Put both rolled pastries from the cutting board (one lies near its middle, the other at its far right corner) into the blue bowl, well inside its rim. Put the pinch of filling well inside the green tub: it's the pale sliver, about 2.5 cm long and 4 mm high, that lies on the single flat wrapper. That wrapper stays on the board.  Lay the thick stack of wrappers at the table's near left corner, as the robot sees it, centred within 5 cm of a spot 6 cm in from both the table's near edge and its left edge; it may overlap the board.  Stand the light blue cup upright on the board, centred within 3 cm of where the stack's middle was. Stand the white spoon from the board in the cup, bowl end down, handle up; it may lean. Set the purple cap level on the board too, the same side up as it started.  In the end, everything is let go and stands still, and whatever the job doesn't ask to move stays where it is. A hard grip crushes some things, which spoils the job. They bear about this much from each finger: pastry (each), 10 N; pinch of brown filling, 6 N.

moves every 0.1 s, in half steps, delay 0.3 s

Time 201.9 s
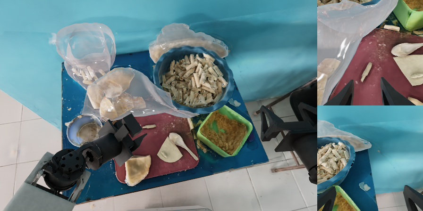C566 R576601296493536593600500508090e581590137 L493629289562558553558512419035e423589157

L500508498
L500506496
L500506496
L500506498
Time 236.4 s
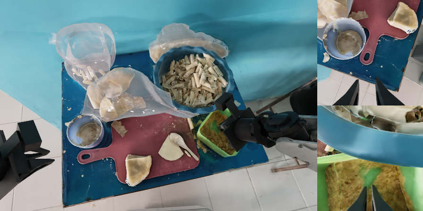C566 R551639294472590533575500566007e654549226 L444609266541587528554501416021e419584145

hold
R500476498 L524510497500492500540
R502452494 L547522493500484500540
R511436491498502500500 L567528488498480498540
R527434492 L575532484498480496534
R533438488 L571530488500480498523e608530472
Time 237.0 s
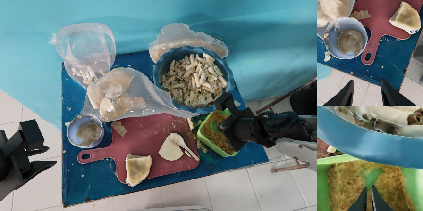C566 R549636292470590532574501567007e655548226 L447611266538587530559503419055e422585143

R525464489 L543518493500488498509e589524483
R533478480498504498500 L551520493500484496500e599522482
R550484467496508496500e534456476 L563524492500482496500
R555480457496508496500e540448468 L575530488500480496500
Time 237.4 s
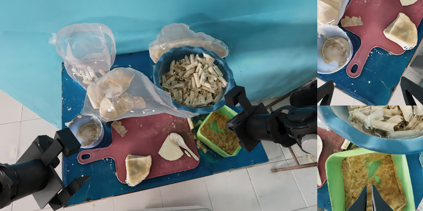C566 R553624291471590532575501566007e660542224 L459617264535587535568502427088e437589138

R549484477498504496500 L553520489498488496500e605508482
R547482483500504498500 L545518491498486498500e621504485
R552482469498506498500 L554522495500480498500
R557480455496508498500 L579528491500478496500
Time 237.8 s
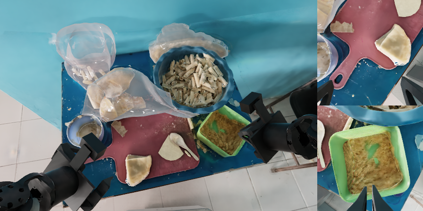C566 R561621284474592531578501563007e665535219 L470622262531587537576501435088e455591134

R544488471496506496500 L555522487498488496500e599486482
R544490473 L531516490498490498500e583486489
R540488470 L522514497500488500500
R540486466 L530512496500490498500
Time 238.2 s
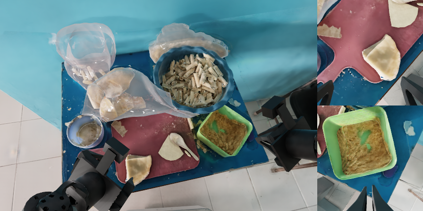C566 R570617278476592531580501560007e671528212 L481626261528587541583501444088e474590131

R546490475 L529514492498494498500
R533494482 L518512495
R523496483 L508506498
R517496483
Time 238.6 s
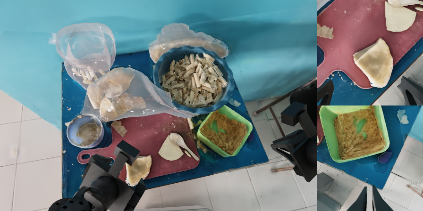C566 R576614274476592532580500560007e674522207 L485628260525586544586501449088e485588130

R517496485
R517496487
R519496489
R515498487
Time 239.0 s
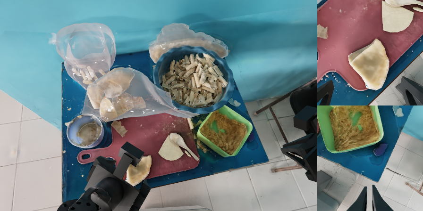C566 R579614272476592531580500560007e676518203 L486628260525587543586501449088e487587129

R515498487
R513498491
R508500494
R502500496
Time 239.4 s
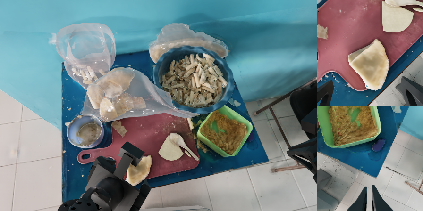C566 R582613271477592532580500559007e677516201 L486628260525587543586501449088e487587129

hold
hold
hold
hold
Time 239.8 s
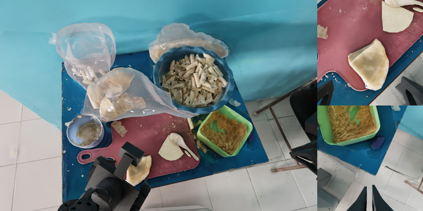C566 R583613270477592531580500559007e677515200 L486628260525587543586501449088e487587129

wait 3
L504518506500498500500
L509536515
L511528511
L511522513
L507520518504498500500
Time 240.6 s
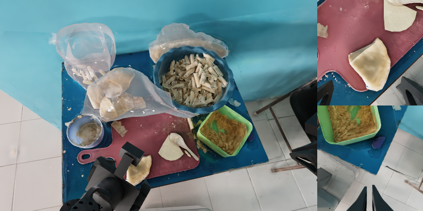C566 R583613270477592531580500559007e677515200 L487633260524587543587501450088e488587130

L509524519e493508512
L509520513e483508509
L504512508
L495510510
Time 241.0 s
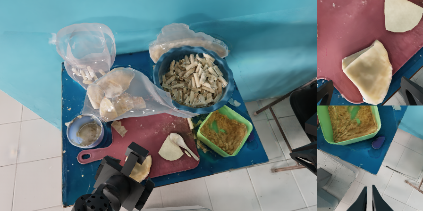C566 R583613270477592531580500559007e677515200 L489638263524587544588500452088e491587131

L500510508
L499510510
L499510510e482508507
L499510512e480508507
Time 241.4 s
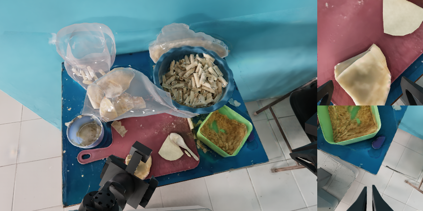C566 R583613270477592531580500559007e677515200 L490641263524587543587500451088e490588132

L500506508
L496502506
L498498504
L498498504
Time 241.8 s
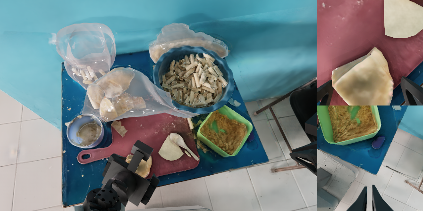C566 R583613270477592531580500559007e677515200 L491643265524587544587500451088e489589133

L498498504
L498498504
L498498504
hold
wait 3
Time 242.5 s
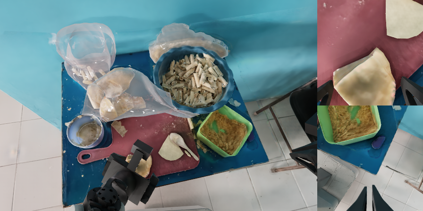C566 R583613270477592531580500559007e677515200 L491642265524587544587501451088e488589133

L500500500500500500469
L500502498500500500469
L500500500500500500482
L500500500500498500487
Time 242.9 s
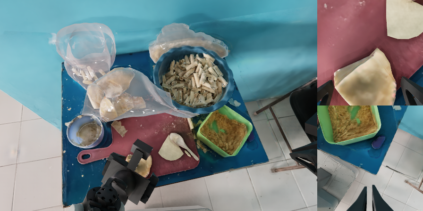C566 R583613270477592531580500559007e677515200 L491642265524587544587501451075e488589133

L500500500500500500487
L502500500500500500487
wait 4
L494478498500502500490
L488454495500506500490
L458464491500514500490
L433488488502522502490
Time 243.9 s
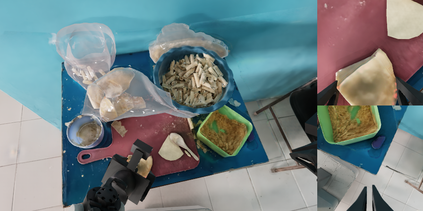C566 R583613270477592531580500559007e677515200 L490642265524587544587500451071e486589133

L417506487500522504490
L419506485500522504490
L429502486500522500490
L427504486500522502490e442500501
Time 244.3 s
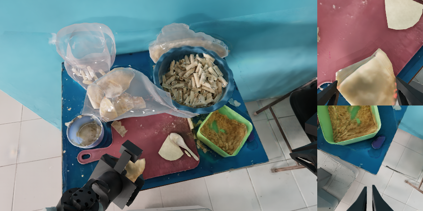C566 R583613270477592531580500559007e677515200 L480638262529587540581500441071e474591132

L450504491500512502490e478500503
L456504493
L467502490
L455502489
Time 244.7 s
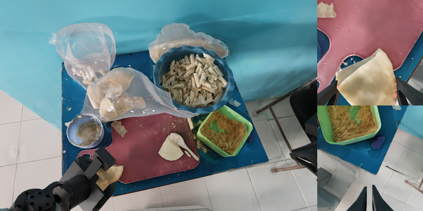C566 R583613270477592531580500559007e677515200 L465639260533588536572501431071e461591132

L455504489
L471504490
L483510491
L490516495
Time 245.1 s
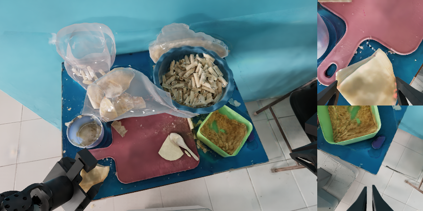C566 R583613270477592531580500559007e677515200 L458638259534587537573501431071e459591132

L492518496
L492514496
L490512497
L490512497
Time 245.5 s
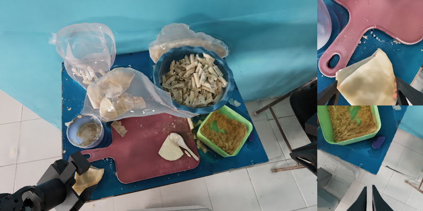C566 R583613270477592531580500559007e677515200 L456641258535587536572500431071e458590132

L492514498
L494508498
hold
hold
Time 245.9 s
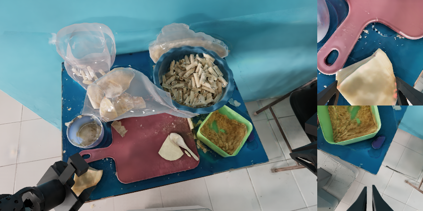C566 R583613270477592531580500559007e677515200 L455643257535587536572500431071e458590132

hold
L500498500500502500516
L500498500500502500516
L500500500500500500512
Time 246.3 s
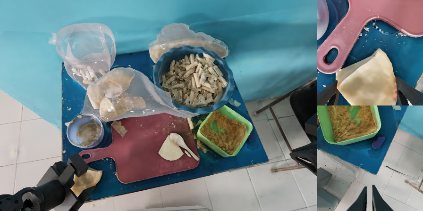C566 R583613270477592531580500559007e677515200 L454644257535587536572500431071e458590132

hold
hold
hold
L494474494
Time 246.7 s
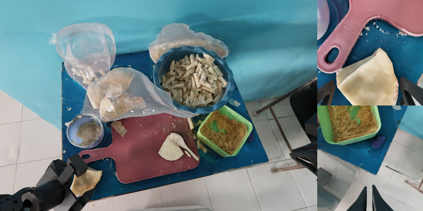C566 R583613270477592531580500559007e677515200 L454644257535587536572500430085e457590132

L491448489
L490416497504514502500
L492402508506528506500
L492396528508536508500
L495398546510540509500
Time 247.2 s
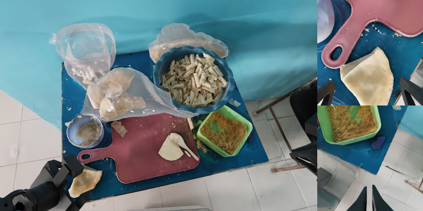C566 R583613270477592531580500559007e677515200 L453635256536586535570500429085e452589132

L502434564510534505500e395502578
L504472566508526504500e415500575
L499496554504520504500
L493498546504516504500
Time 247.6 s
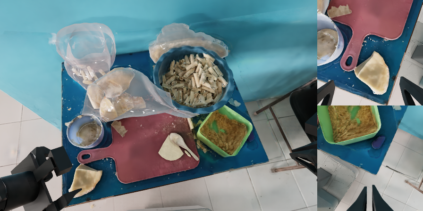C566 R583613270477592531580500559007e677515200 L454617262542586529550505413085e437589138

L500496530502510502500
L505504520502508500500e470494524
L501510518502508500500e471492518
L495514516502506502500
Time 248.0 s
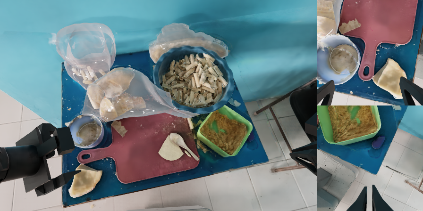C566 R583613270477592531580500559007e677515200 L454617270543587526540508409085e427589149

L495510516502504502500
L499508516502506502500
L501510514502506502500e483496517
L501510514502506500500e481496515
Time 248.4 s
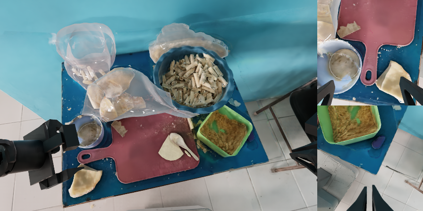C566 R583613270477592531580500559007e677515200 L454620272544586524536508407085e423588152

L495504510
L496500508
L500498504
L500498504
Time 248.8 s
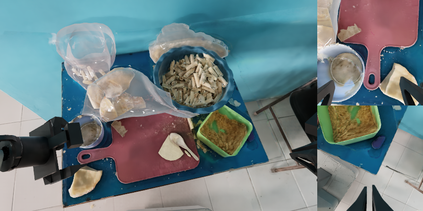C566 R583613270477592531580500559007e677515200 L455622274545586523532508406085e422588154

hold
hold
hold
hold
hold
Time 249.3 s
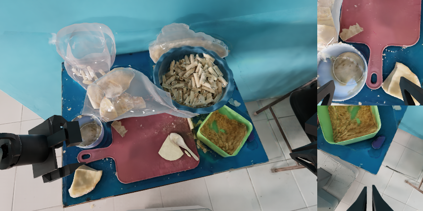C566 R583613270477592531580500559007e677515200 L455621275545586523532509406085e421588155

L508516504500500502460
L513530511500500502460
L511522509500500500460
L506518508500500500480
L508520508
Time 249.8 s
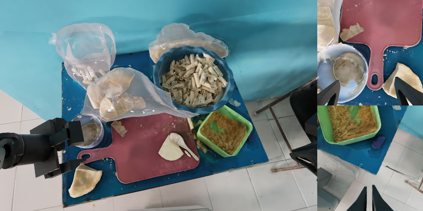C566 R583613270477592531580500559007e677515200 L456624275544587523531509405051e422588155

L511520511
L512518507
L506510504
L504510504
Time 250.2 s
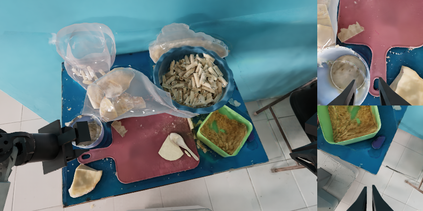C566 R583613270477592531580500559007e677515200 L457628277544587523531509405030e423589157

L506512504
L508514504
L510514503
L506510504
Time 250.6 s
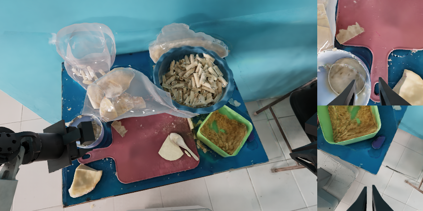C566 R583613270477592531580500559007e677515200 L458630278544587523531509405030e424590157

L504504502
hold
hold
hold
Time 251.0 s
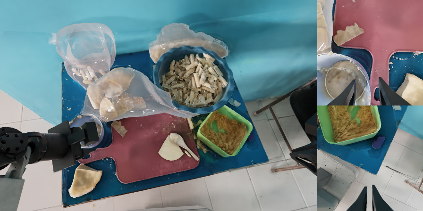C566 R583613270477592531580500559007e677515200 L459632278544587523531509405030e425590158

L502500502500498500477
L502500500500498500477
L500500500500500500489
hold
hold
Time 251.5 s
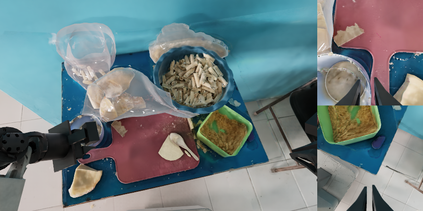C566 R583613270477592531580500559007e677515200 L459632278544587523531510405007e425590158

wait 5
L502476498
L504452498
L527448484
L544454475
